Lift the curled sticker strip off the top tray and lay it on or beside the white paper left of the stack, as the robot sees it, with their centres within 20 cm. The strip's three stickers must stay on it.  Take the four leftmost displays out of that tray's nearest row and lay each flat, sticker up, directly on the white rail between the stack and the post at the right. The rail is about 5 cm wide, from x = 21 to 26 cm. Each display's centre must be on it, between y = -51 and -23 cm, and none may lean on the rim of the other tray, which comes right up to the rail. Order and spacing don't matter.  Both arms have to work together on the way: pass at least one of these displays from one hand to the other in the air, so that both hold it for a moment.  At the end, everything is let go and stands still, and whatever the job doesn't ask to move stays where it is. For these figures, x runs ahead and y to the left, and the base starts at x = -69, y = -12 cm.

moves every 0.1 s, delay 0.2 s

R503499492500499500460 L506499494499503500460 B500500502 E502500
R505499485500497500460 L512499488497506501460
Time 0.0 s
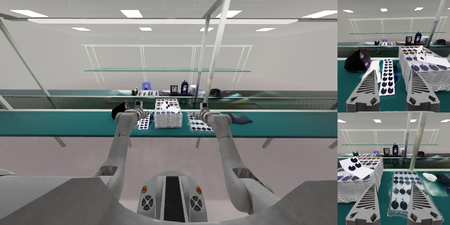C531 R561616440501544590600499499119e552593283 L443612441496543590600502504119e437593284 E500530

R511501470499495500460 L523499478495512502460
R515501460499494500475 L531498470493516502460
R516501458499494499484 L529497468493516502461
R514503459499494499500 L527497470493516502485
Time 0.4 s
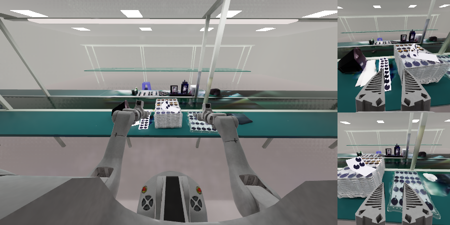C531 R564614432496543590600499504060e556596278 L451611435506547588600503492054e432592284 E500530

R514503462499494499500 L525498472494515502500
R513503463499494499500 L524496473495514502500
R511502467499495499500 L522496476495512502500
R509502470499495500500 L519497479496510502500
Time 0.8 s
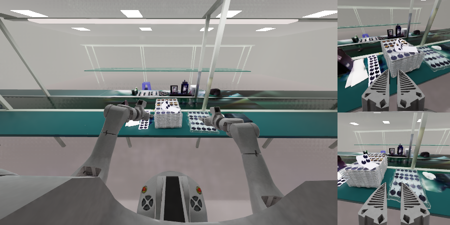C531 R569613417489544589599499513050e566600267 L463611423524555580595503469026e422589284 E500530

R509502472499495500500 L519496480497510502500
R510502472499496499500 L520497479497510501500
R510500469499495499500 L523497477497509501500
R510499465499494500500 L525498473498508501500e471480498
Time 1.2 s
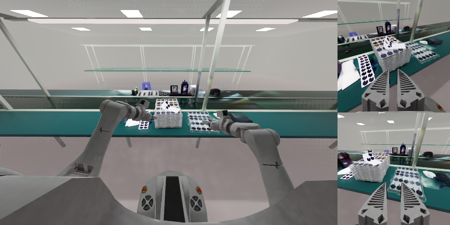C531 R573613406483544588598499520050e573601257 L472610414534560572589503455026e415584285 E500530

R511500461499493500500 L521498472499506501500
R512501459499493499500 L524499471500506501500
R515501451499492499500 L535502462502505499500
R516500444499490499500 L542502455505504497500
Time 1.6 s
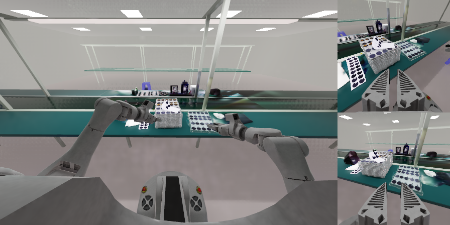C531 R578612392475545586596499528050e581601246 L483608404543561567584501445026e408580283 E500530

R515501442499490499500 L549504450507501494500
R514502445499491499500 L549505451508497492500
R511503454498492500500 L548506451509495491500
R509503462498494500500 L545505453509495492500e507514443
